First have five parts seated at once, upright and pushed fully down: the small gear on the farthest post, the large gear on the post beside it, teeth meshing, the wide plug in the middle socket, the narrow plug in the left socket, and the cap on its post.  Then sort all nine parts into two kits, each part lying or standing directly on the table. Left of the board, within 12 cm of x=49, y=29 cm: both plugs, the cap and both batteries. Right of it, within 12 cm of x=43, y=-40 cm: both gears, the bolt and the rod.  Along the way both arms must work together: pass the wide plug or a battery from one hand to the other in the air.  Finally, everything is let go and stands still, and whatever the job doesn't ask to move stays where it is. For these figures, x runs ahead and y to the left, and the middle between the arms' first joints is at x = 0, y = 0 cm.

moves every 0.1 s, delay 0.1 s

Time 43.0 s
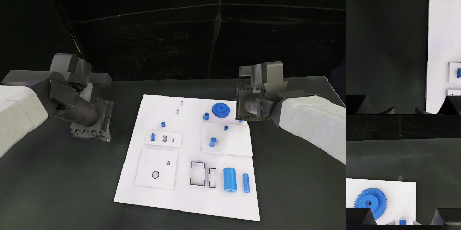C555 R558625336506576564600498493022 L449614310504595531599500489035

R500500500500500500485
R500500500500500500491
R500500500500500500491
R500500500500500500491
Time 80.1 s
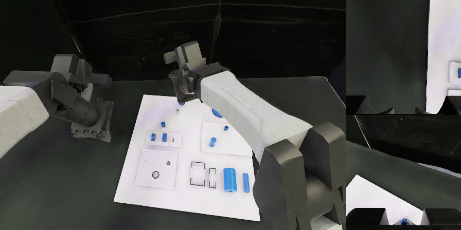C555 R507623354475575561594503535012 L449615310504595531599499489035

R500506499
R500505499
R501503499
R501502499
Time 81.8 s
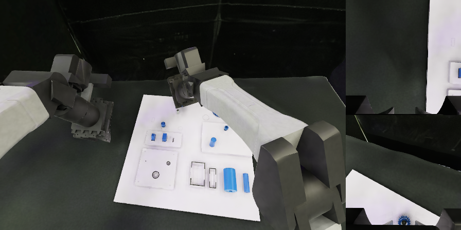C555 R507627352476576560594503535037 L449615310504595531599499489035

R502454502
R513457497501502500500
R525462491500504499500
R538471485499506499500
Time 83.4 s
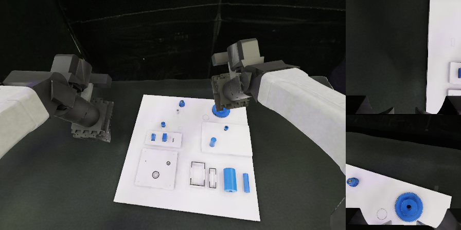C555 R541619339489583555599501517046 L449615310504595531599499489035

R505484506508500501500
R504484507508500501500
R503484508508500501500
R502483509508500501500
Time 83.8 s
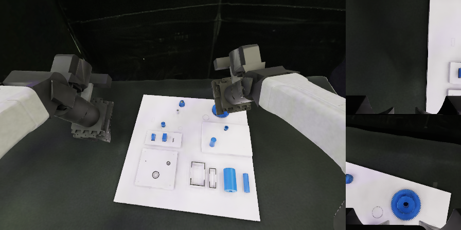C555 R542622338490584554599501516049 L449615310504595531599499489035

R502484509508500501500
R502486508508500501500
R502486507507500501500
R502483507507501501500
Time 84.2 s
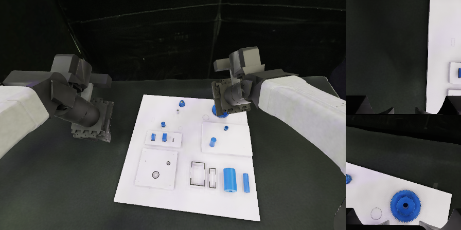C555 R542624338490583555599501517049 L449615310504595531599499489035

R501480509508501501500
R501480508508501501500
R501481507507500502500
R501480507507500502500
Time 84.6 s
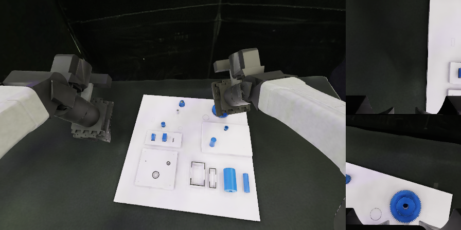C555 R542624338490583555599501517049 L449615310504595531599499489035

R501480507506500502500
R501485506505500501500
R499493503
hold
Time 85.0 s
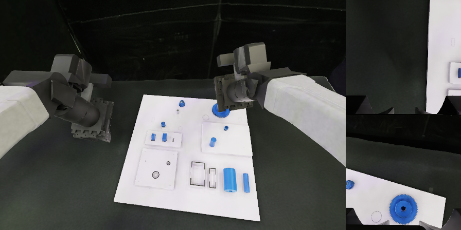C555 R543619340490579560599501516049 L449615310504595531599499489035

R499504499
R499504498
R499504498
R499504498
R499504498
R499504498
R499504498
R500503499
R500503499
R498507506
R496510511
R496512515
R496514515
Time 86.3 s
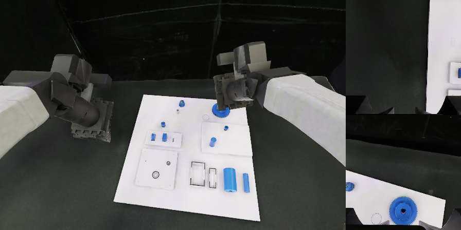C555 R543619342490579561599501516049 L449615310504595531599500489035

R497513512
R498508510
R498507509
R498507509
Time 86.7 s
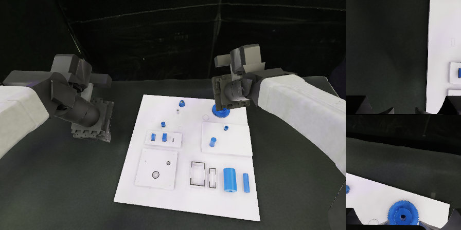C555 R543623343490580560599501516049 L449615310504595531599500489035

R498507508
R498510508
R498512508
R498511508
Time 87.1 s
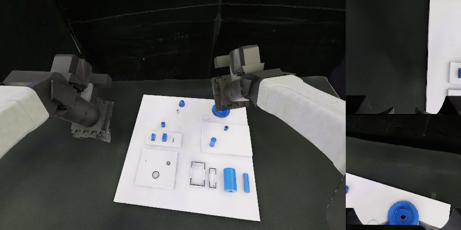C555 R543623344490580559599501516049 L449615310504595531599500489035

R499510507
R499510505
R499511504
R499511504
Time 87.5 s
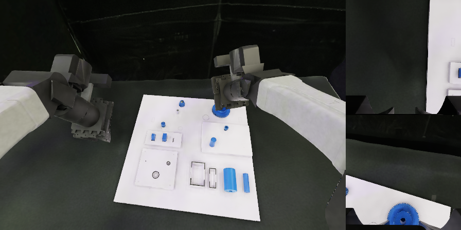C555 R543623344490579560599501516049 L449615310504595531599500489035

R499511504
R499510502
R499505502
R499499502
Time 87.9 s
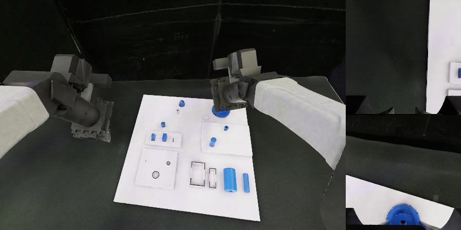C555 R543627345490580559599501516049 L449615310504595531599500489035

R499497502
R500497501
R500498501
hold
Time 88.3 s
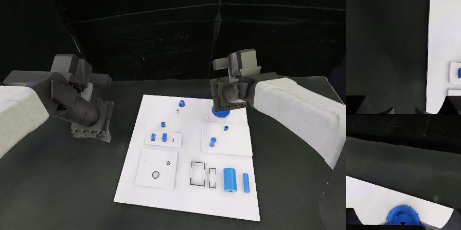C555 R542627345490579560599501516049 L449615310504595531599500489035

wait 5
R500498500500500500460
R499498500500500500460
R500498500500500500465
R500498500500500500471
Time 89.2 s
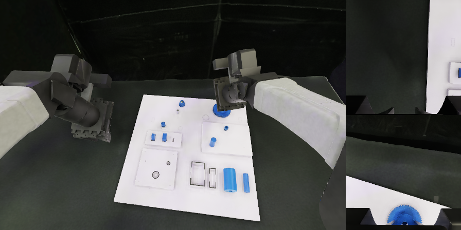C555 R542627345490579560599501516030 L449615310504595531599500489035

R500498500500500500471
R500499500500500500471
R498486500
R496473500
R483470498500497500490
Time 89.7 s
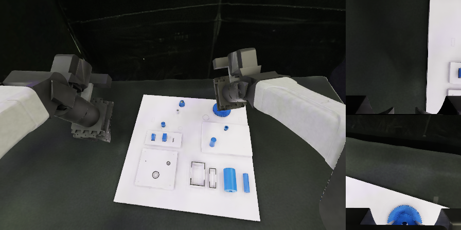C555 R542625346490579560599501516030 L449615310504595531599500489035

R471473494499495500490
R459483487497492499490
R453490484496491499490
R453495485496491499490
